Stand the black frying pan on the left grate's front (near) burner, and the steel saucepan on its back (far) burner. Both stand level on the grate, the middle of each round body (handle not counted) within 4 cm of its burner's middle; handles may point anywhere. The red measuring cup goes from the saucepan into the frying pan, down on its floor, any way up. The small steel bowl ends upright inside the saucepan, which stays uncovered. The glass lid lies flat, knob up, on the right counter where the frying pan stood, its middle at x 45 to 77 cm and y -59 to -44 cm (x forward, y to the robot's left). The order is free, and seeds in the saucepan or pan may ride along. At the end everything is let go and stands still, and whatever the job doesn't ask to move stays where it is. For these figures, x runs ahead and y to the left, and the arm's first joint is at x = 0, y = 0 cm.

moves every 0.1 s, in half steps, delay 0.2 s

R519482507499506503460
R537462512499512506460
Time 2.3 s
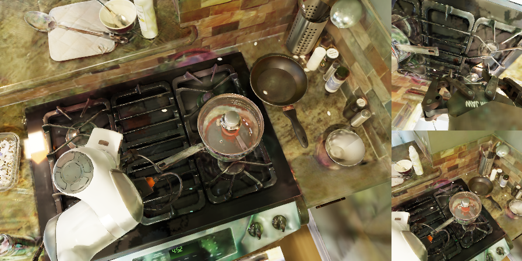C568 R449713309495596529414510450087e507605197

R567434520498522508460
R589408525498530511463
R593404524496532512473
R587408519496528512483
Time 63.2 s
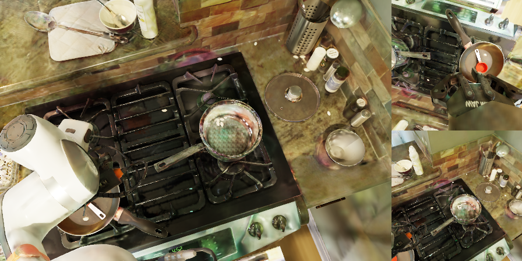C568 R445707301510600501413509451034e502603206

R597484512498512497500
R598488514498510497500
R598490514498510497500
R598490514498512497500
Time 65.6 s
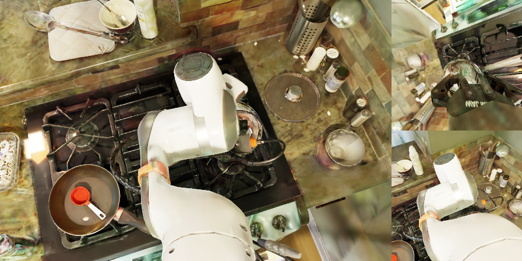C568 R528705325524597495403524499034e506603216

R589500544499512498500
R589500544499512498500
R591502543499512498500
R591504543499512498500
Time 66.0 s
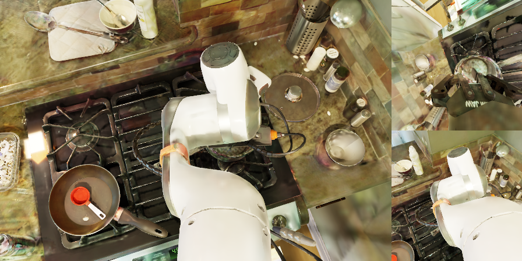C568 R540705330525597494404526506034e507603222

R592508540498512497500
R592510540498512497500
R592514537498514497500
R592516537499514496500
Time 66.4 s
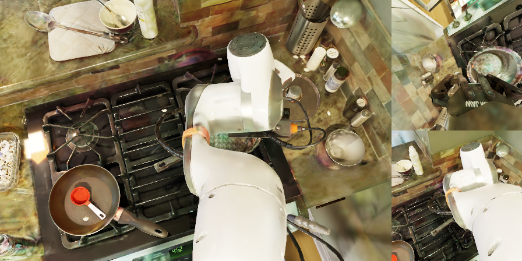C568 R553706334527596492405528514034e509604229

R594520536499514496500
R593524534499516496500
R592528533499516496500
R590532531499518496500
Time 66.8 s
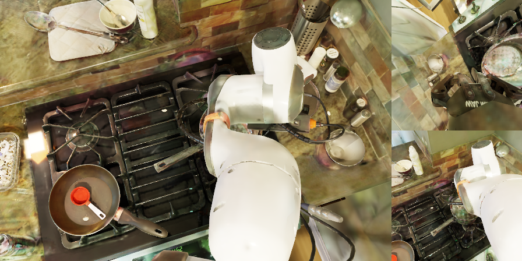C568 R568709338528595489407530522034e513607239

R591536528501518494500
R590538526501518494500
R589542525501518494500
R585544523501518494500
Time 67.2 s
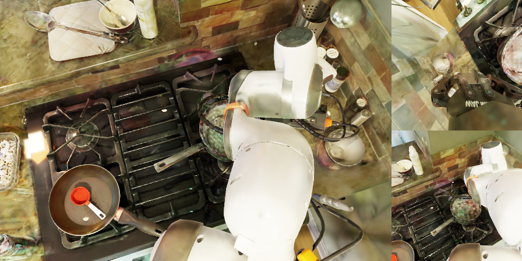C568 R579714340529595488410532529034e516610246

R561532519499514496500
R553532518499514496500
R546528518501512497500
R543526514501512497500
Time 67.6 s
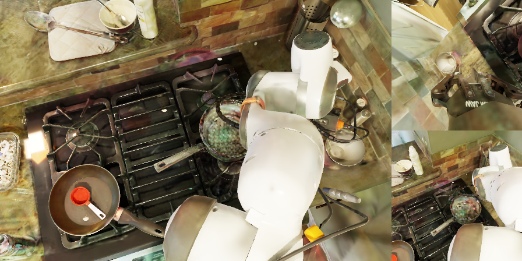C568 R590720341531594485413534536034e519614253

R537522512502510499500
R531518510502508499500
R527516511502506499500
R521514510502506499500
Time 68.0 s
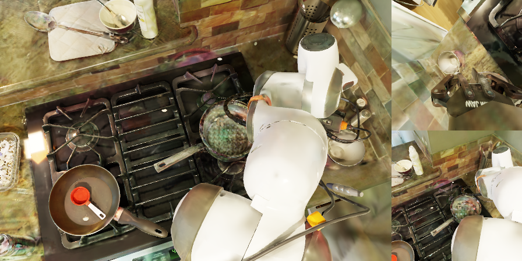C568 R596724342532593484415536540034e521616257

R518512509502506499500
R518512509500506500500
R518510509
R520510508501506502500
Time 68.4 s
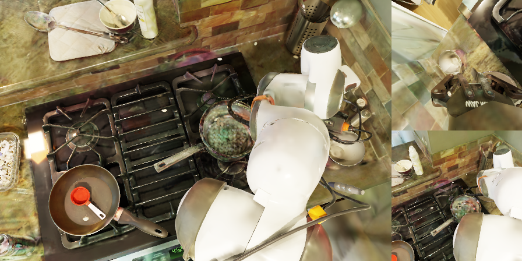C568 R598726342532593483417536542034e522618259

R514508507
R510504508
R503502508
R501500509
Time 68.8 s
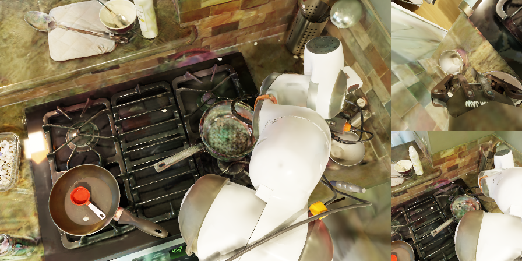C568 R600728342532593482417537542034e523619260

R498498508
R498498508
R499500506
R498500504
hold
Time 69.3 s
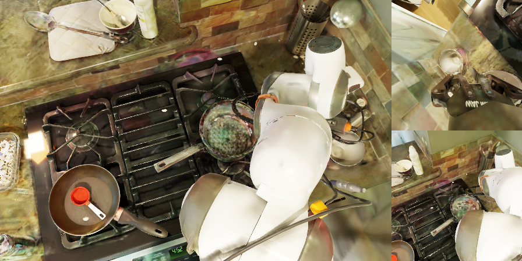C568 R601728343531593483418536544034e523620261

hold
hold
hold
hold
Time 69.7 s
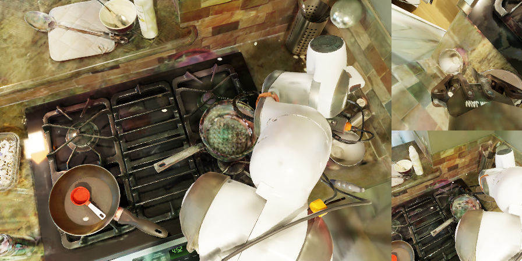C568 R601728344531593483418536545034e523620261

hold
hold
hold
hold
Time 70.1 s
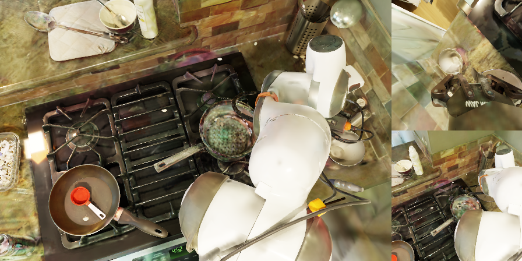C568 R601728344531593483418536544034e523620261

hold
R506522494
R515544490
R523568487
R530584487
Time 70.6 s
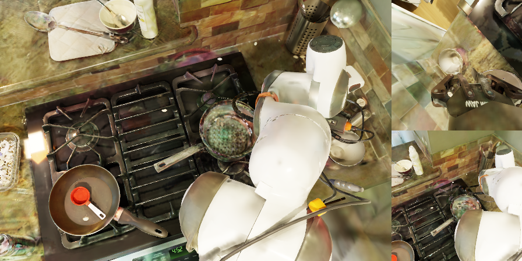C568 R601729343531593482418536544034e524621262

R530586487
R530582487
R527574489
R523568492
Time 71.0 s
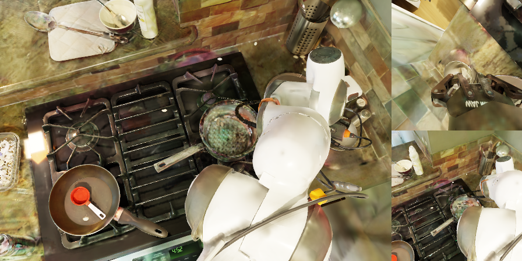C568 R605741341531593481418537544034e526624266

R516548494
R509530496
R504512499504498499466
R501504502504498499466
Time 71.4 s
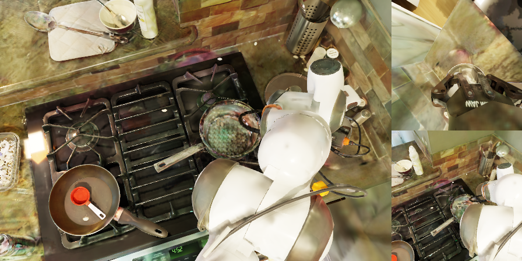C568 R608749339531593481418537543034e528628268

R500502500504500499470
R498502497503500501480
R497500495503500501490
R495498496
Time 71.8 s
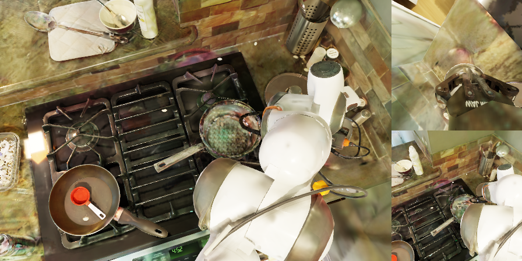C568 R608749340532593482418536544000e528628269

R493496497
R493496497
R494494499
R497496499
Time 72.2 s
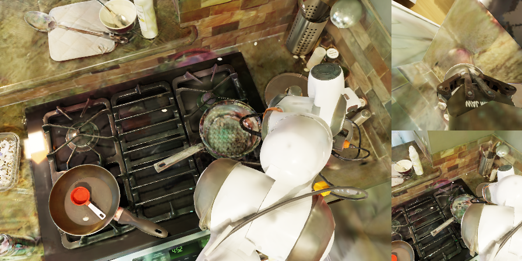C568 R608750340532593483418536544000e528628268

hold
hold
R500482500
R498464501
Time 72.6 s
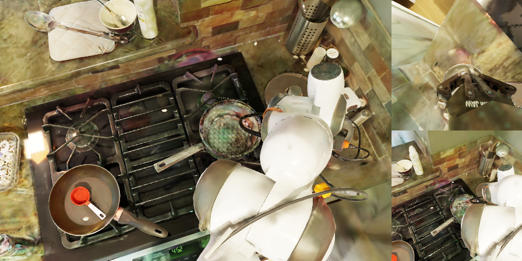C568 R608749340531594484417535544000e528627268

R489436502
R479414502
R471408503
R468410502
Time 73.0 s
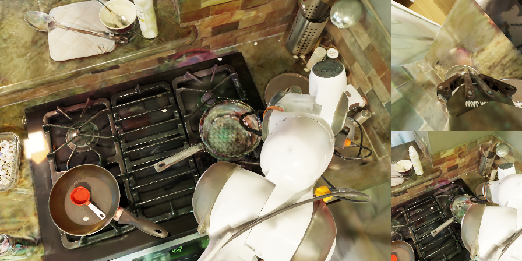C568 R607743341531594485418535545000e527624265

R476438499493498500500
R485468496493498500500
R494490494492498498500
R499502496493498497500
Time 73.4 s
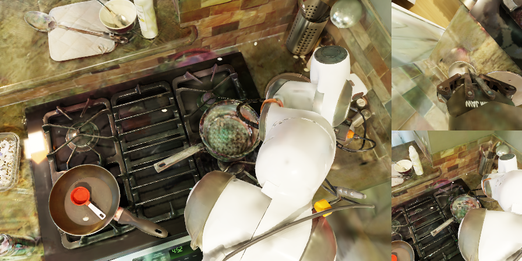C568 R603731342531594485418534545000e525620261

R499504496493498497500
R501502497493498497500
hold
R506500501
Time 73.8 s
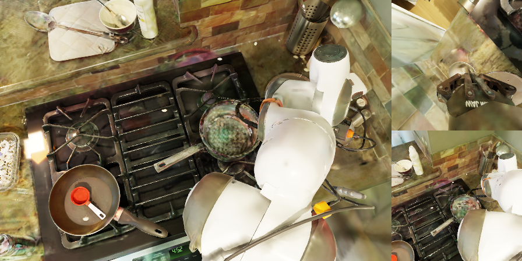C568 R602732341531594484417534545000e524620261

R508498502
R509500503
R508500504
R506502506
